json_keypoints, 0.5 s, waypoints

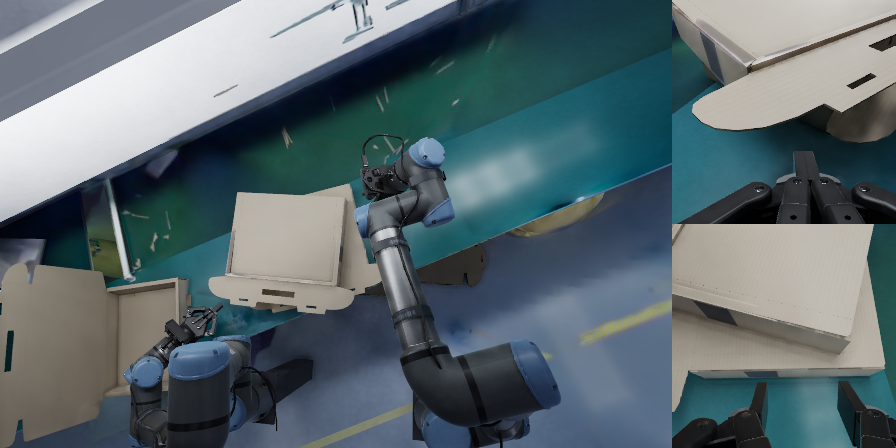R 615 -90 235, -14 53 -84, 97 25 0, 49. L 290 409 111, 70 -54 -46, -63 -78 -3, 1. Camera 306 -204 1323, 21 18 -96, 5 -98 -18
{"right": {"points": [631.0, -153.9, 335.4, 581.1, -99.0, 234.9, 648.1, -81.8, 234.8]}, "left": {"points": [205.9, 474.0, 166.9, 283.5, 400.7, 111.0, 296.3, 416.7, 111.6]}}

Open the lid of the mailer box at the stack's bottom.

{"right": {"points": [631.0, -154.0, 335.4, 580.9, -99.1, 235.0, 648.3, -81.8, 234.9]}, "left": {"points": [203.5, 466.5, 159.5, 284.1, 397.0, 103.1, 295.7, 413.3, 103.1]}}
